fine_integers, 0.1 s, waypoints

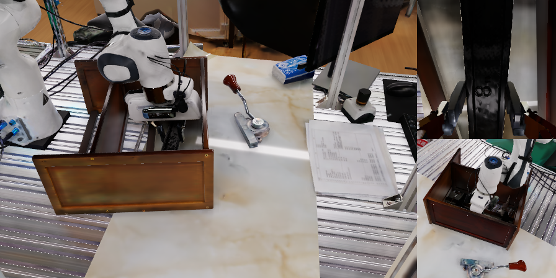R 435 -8 45, 13 0 -99, 99 6 13, 45. Camera 695 -801 782, -14 73 -67, 98 19 0
43468,-794,4519,20872,22222,1341,4547

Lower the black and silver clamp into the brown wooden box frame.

42519,-75,3963,20809,22357,1247,6200
